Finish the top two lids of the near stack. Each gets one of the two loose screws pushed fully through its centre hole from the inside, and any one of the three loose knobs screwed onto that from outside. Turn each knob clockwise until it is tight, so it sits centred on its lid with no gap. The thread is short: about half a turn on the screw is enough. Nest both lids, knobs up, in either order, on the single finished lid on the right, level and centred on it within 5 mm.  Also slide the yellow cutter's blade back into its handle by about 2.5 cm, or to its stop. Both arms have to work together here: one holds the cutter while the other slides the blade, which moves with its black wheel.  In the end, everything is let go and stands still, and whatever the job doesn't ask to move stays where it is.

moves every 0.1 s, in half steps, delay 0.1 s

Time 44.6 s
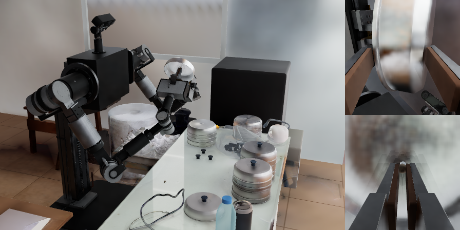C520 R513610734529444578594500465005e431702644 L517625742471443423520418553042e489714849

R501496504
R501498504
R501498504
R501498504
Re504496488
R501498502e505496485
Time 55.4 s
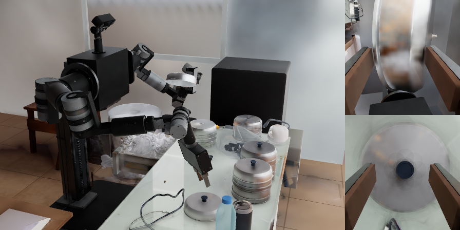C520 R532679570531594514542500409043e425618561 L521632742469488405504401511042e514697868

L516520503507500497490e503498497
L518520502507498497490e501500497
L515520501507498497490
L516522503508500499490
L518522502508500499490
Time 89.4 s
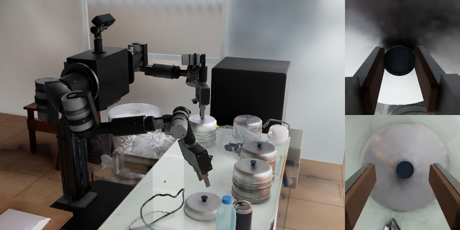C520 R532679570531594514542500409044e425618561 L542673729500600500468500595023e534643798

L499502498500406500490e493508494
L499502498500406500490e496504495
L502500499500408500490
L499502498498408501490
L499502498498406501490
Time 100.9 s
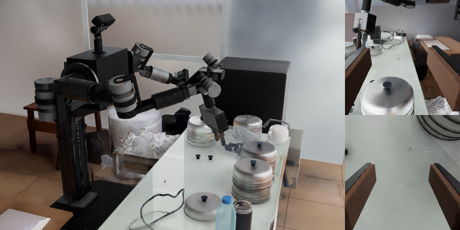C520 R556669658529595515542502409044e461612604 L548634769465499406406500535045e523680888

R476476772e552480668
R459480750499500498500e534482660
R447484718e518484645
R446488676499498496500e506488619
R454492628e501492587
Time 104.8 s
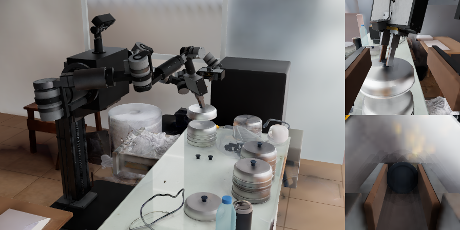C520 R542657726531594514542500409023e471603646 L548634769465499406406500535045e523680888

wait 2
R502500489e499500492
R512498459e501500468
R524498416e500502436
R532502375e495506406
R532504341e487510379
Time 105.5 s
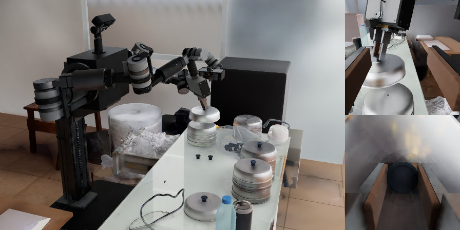C520 R547657709531594514542500409023e469604633 L548634769465499406406500535045e523680888

R526506313e475512358
R515512289e458514343
R498516272e440518334
R479520267e421520333
R459524270e404520340
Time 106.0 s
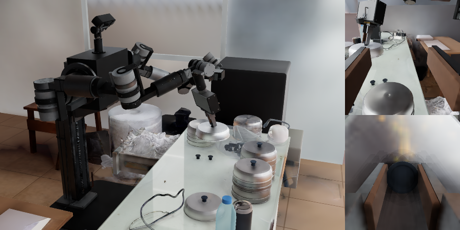C520 R547661647531594515543500410023e453608592 L548634769465499406406500535045e523680888

R440528277e389520351
R423528289e379520366
R412528311e376518384
R409526337e380514406
R413522364e389510426
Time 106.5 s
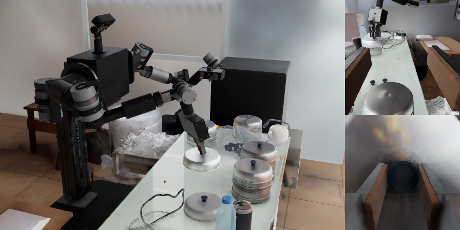C520 R526668598531594515542500409023e427612563 L548634769465499406406500535045e523680888

R424518394e408508447
R442514426e431506464
R466508459e459504481
R486504486e485502493
hold
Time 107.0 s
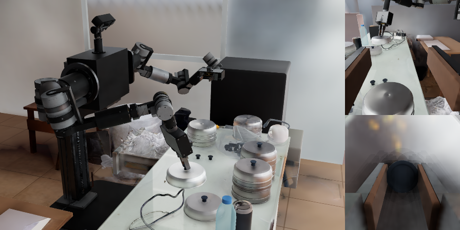C520 R515670584531594514542500409023e412614554 L548634769465499406406500535045e523680888

hold
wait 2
R511502494e508500504
R534508477e523506511
R557518457e541512519
R567528449e552514525
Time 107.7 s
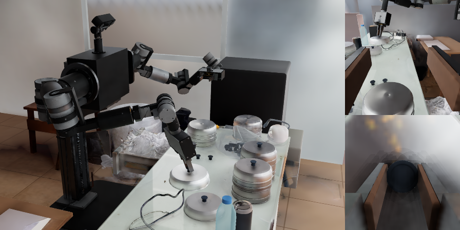C520 R524673577531594514542500409023e417615556 L548634769465499406406500535045e523680888

R562532449e551516528
R548532458e543514524
R530524476e527510515
R510510492e511504507
hold
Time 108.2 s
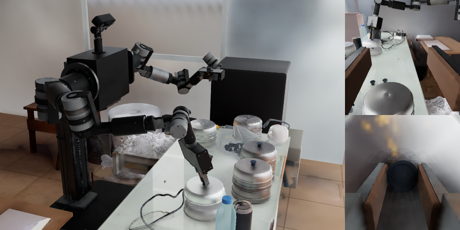C520 R532679570531594514542500409023e426618561 L548634769465499406406500535045e523680888

hold
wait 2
R500516500e500506500
R500544500e497520497
R497550499e497524497
R497528499e497514499
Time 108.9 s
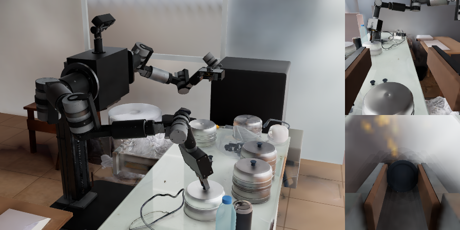C520 R532686570531594514542500409023e425620561 L548634769465499406406500535045e523680888

R498506501
hold
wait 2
R500502500
R500504500
R500506500
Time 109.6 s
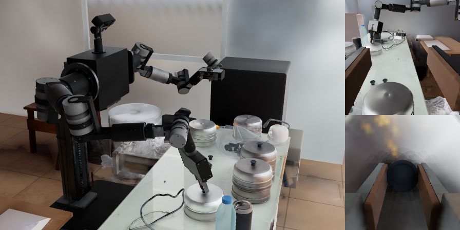C520 R532686570531594514542500409023e425622560 L548634769465499406406500535045e523680888

R500506500
R500504500
R500504500
R500504500
R500506500
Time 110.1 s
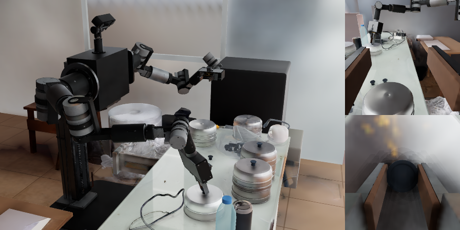C520 R532688570531594514542500409023e425622560 L548634769465499406406500535045e523680888

R500506500
R500506500
R500506500
R500504500
R500504500
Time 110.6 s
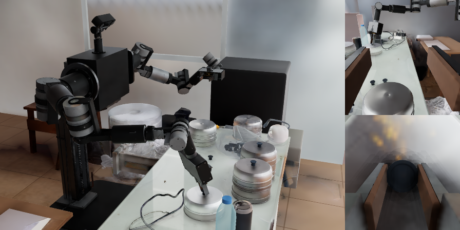C520 R532689570531594514542500409023e425623560 L548634769465499406406500535045e523680888

hold
R500504500
R500504500
R500504500
R500504500
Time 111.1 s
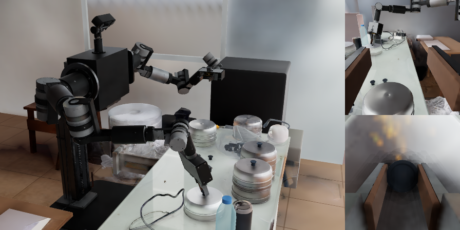C520 R532690570531594514542500409023e425623560 L548634769465499406406500535045e523680888

R499504498
R500504500
R500504500
hold
R500504500
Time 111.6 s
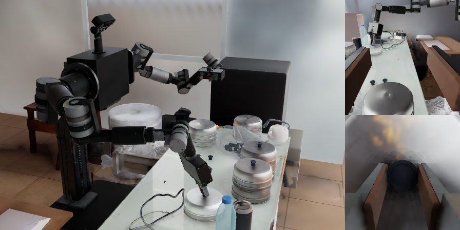C520 R533690570531594515542500409023e425623560 L548634769465499406406500535045e523680888

R500504500
R500500500
hold
R500498500
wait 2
R500498500500500500514
hold
R500500500500500500493
R500500500500500500485
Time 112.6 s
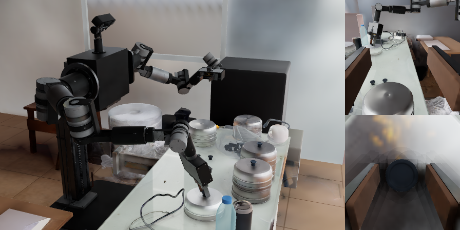C520 R532690570531594514542500409026e425623561 L548634769465499406406500535045e523680888

R500500500500500500494
hold
hold
hold
R500500500500500500520
R500500500500500500520
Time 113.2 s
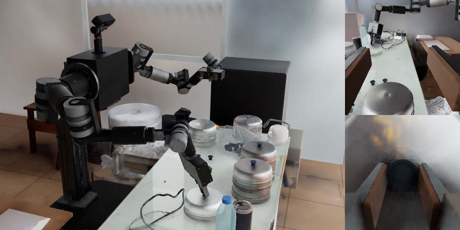C520 R532690570531594514542500409040e425623560 L548634769465499406406500535045e523680888

R500500500500500500507
hold
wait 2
R485466506
R472432511
R469422509499500498507
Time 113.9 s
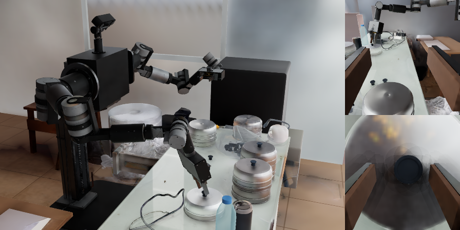C520 R529683571531594515542500409044e423620559 L548634769465499406406500535045e523680888

R469422509499500498507
R467422510500500500506
R467420510
R483454506
R498488501
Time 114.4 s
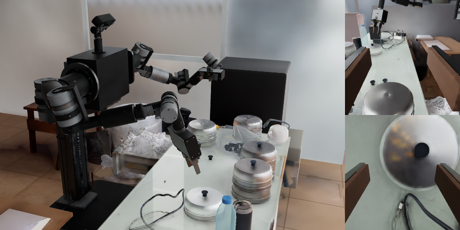C520 R522665574531594514542500409054e417612556 L548634769465499406406500535045e523680888

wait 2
Re500500500
R499502503501504502500e500500500
R498504507503508503500e500500500
R497504510503510503500e500502500
R496506512503514503500e503502501
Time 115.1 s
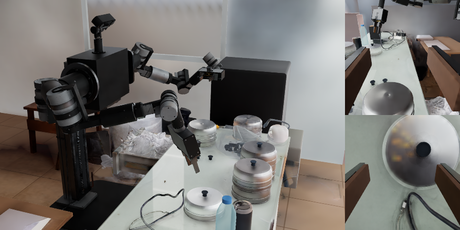C520 R521666575530594514537502407054e417612556 L548634769465499406406500535045e523680888

R497508516504516505500e503502501
R496510517505518507500e506500504
R495512521507522508500e505500502
R491514522507524508500e505502502
R492514524505526509500e506502504
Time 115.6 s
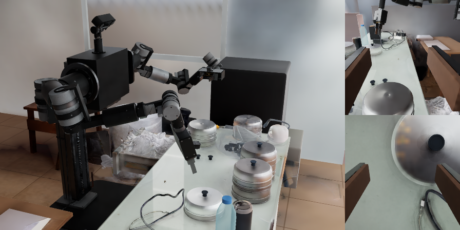C520 R520669581526595514515510402054e419612557 L548634769465499406406500535045e523680888

R490514525506528511500e508502505
R489514528506530511500e508502504
R490516529506532511500e508502504
R490518529506532511500e508504504
R488518530506534511500e508504504
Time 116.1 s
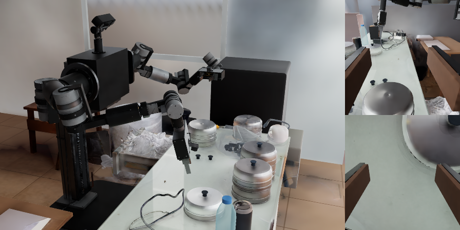C520 R517673588521597512483516403054e421613558 L548634769465499406406500535045e523680888

R486518531506536511500e508502504
R485518529504536511500e508502504
R483520530504538511500e508504505
R484520532504538509500e508504504
R481518530504538509500e508502505
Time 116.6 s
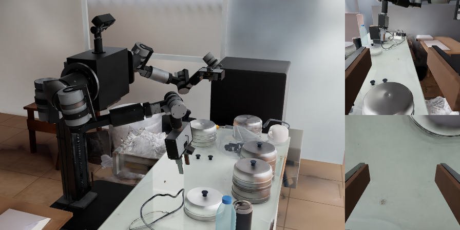C520 R513678596515598510447517417054e423614560 L548634769465499406406500535045e523680888

R481518530504540509500e510502505
R481518530502540510500e511504507
R481518529502538510500e514504508
R482518526502538510500e511502507
R480518527501538508500e511502507
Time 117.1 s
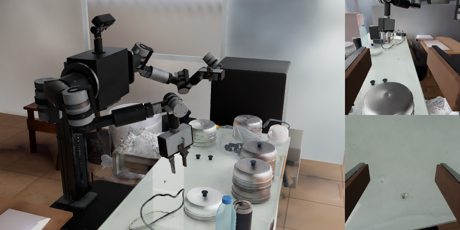C520 R508683604509599507418512444054e426614561 L548634769465499406406500535045e523680888

R480516527499536509500e508502505
R481516524499536509500e511502507
R483516523500536506500e508502505
R481514522498534505500e506504504
R482512520498532505500e508504504
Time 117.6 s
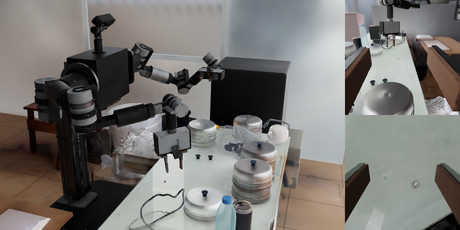C520 R502687610505600504403505475054e428615562 L548634769465499406406500535045e523680888

R484512519500530504500e506502504
R483512517498528505500e506502504
R484512514498526505500e508502505
R486510514499522503500e506502504
R487508511499520503500e503502503
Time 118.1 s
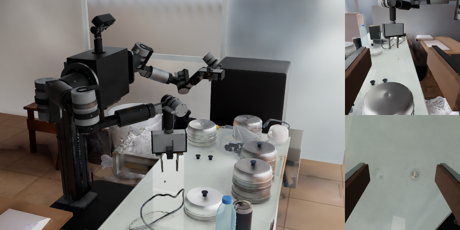C520 R498690614502600502400502500054e430615564 L548634769465499406406500535045e523680888

R489506511499518503500e506502504
R491506510499514503500e506500504
R494506507499512503500e505500502
R495504504498508501500e503500503
R497502503e500500500
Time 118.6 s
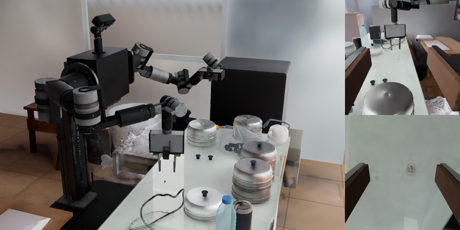C520 R496691616500600500401500511054e431616564 L548634769465499406406500535045e523680888

Re500500500
hold
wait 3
R498528518500504500500e508514505
R494582551500510500500e526542518
R488590560501510502500e527546522
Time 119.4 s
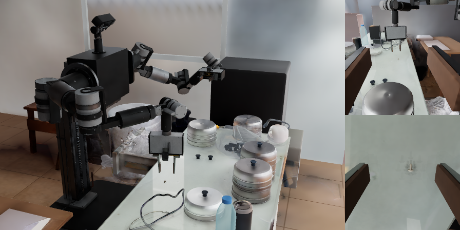C520 R496701622500600500401500516054e432618565 L548634769465499406406500535045e523680888

R490544531e515524511
R496510506
hold
hold
hold
R500502500500500500491
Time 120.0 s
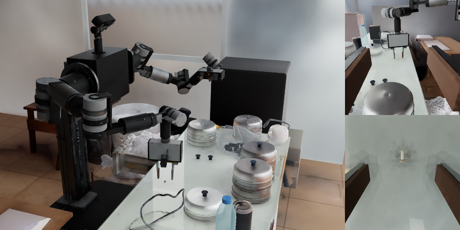C520 R495705625500600500401500517054e434623567 L548634769465499406406500535045e523680888

R500504500500500500491
hold
R500504500500500500489
R500504500500498500490
R500504500
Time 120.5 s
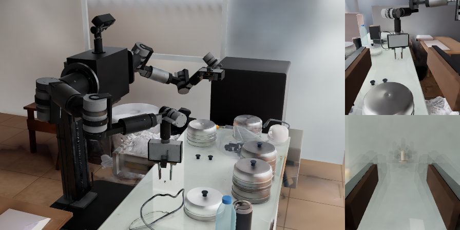C520 R495706625500600501401500516037e434623567 L548634769465499406406500535045e523680888

R500504500500500500489
R497504499500500500489
R497504499500500500495
R500504500500500500489
R500506500500500500489
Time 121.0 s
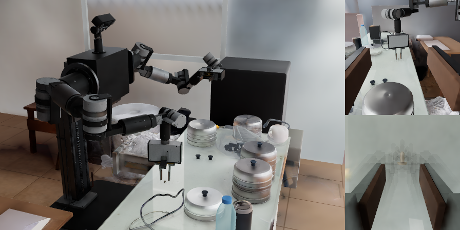C520 R495707625500600501401500516020e434624567 L548634769465499406406500535045e523680888

R500504500500500500495
R500502500
R500502500
R500504500
hold
R500502500
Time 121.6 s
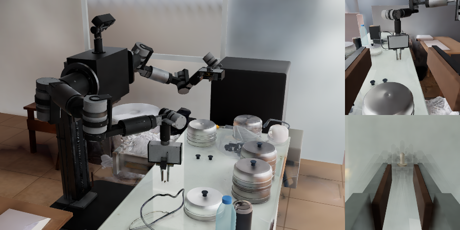C520 R495707625500600501401500516017e434624567 L548634769465499406406500535045e523680888

R500504500
hold
hold
R500502500
R500504500
hold
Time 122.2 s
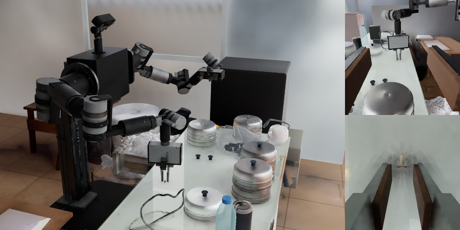C520 R495708625500600501401500516017e434624567 L548634769465499406406500535045e523680888

R500502500
R500500500
hold
R500498500
hold
hold
hold
R501498502
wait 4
R500500500500498500488 L500500500500500500465
R500500500500498500488 L500500500500500500465
L500500500500500500485
hold
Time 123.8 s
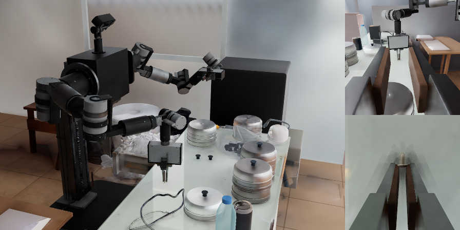C520 R495708625500600501401500516005e434624567 L548634769465499406406500535012e523680888

hold
hold
R500500500500500500507
hold
hold
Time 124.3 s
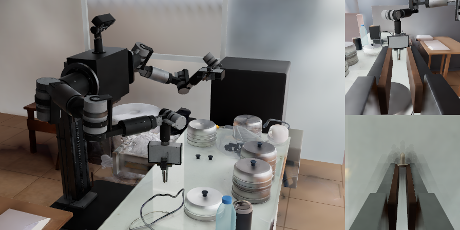C520 R495708625500600501401500516005e434624567 L548634769465499406406500535011e523680888

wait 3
R500486500
R500470500
R500464500
R500464500
R502480499
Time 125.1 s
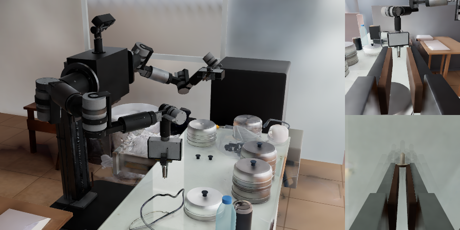C520 R495701625500600501401499516005e434621567 L548634769465499406406500535011e523680888

R502496499
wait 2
Re501498502
R503496501500496500500e503498503
R506492504499490498500e507498506
R510490509499486498500e510496509
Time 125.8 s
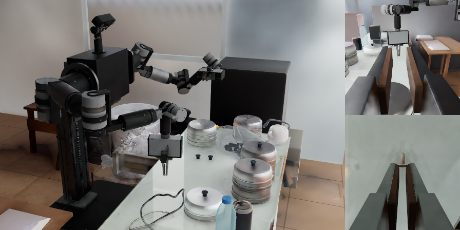C520 R495700625500600500401500512005e435620568 L548634769465499406406500535011e523680888

R513488512500482500500e515494511
R516484515500478500500e516492513
R519480516499476498500e518492515
R522478518499472498500e519490516
R523476521499468498500e522488519
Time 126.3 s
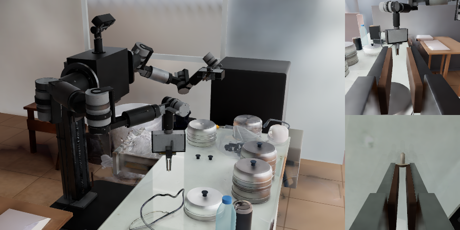C520 R500694630501600500401501487005e440618572 L548634769465499406406500535011e523680888

R522472526499464498500e523486521
R523470528499462498500e524486525
R526468529500460500500e525486527
R526466531500456500500e526484529
R525464533499456498500e526482529
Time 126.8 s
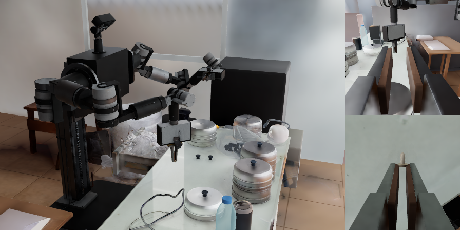C520 R507686637502600500414502450005e446614578 L548634769465499406406500535011e523680888

R524462536499454498500e526480531
R523462538497452499500e528480534
R522462541497450499500e527480537
R522460543499448498500e524480536
R521458544499448498500e524478536
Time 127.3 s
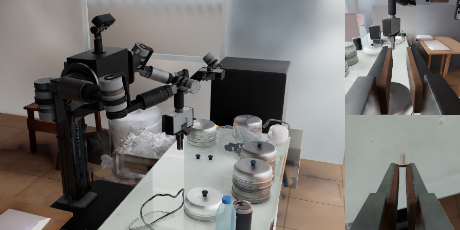C520 R513676648503600500447502415005e453608588 L548634769465499406406500535011e523680888

R517458545498448501500e523478538
R515458546498446501500e524478540
R515458546499446498500e521478539
R513458546499446498500e519478540
R509460548498446501500e518476542
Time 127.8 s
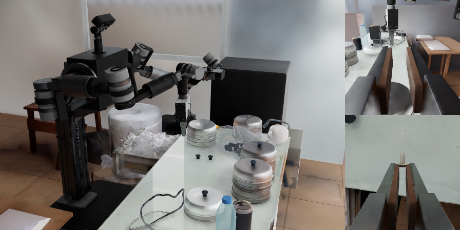C520 R516664660503600500496500400005e458603598 L548634769465499406406500535011e523680888

R507462548498448501500e519476544
R506462549500448500500e515478541
R503462548500448500500e514480542
R502464546498450501500e514480542
R500466545498452501500e512480543
